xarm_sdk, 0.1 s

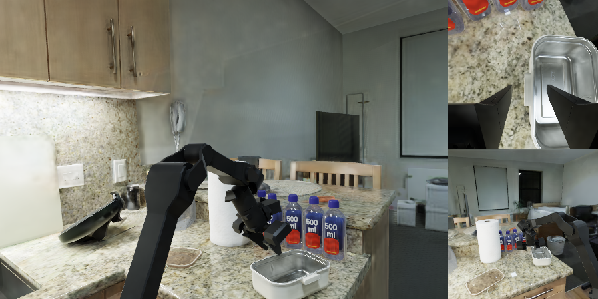R 494 42 78, 41 -25 -88, -34 -93 10, 49. Camera -169 -341 400, 78 62 -7, 62 -78 -4
arm.set_servo_cartesian([494.2, 41.8, 77.8, 173.3, -28.1, -17.0])
arm.set_gripper_position(480)

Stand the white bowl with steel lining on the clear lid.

arm.set_servo_cartesian([499.6, 37.4, 53.8, 173.5, -28.0, -17.0])
arm.set_gripper_position(485)
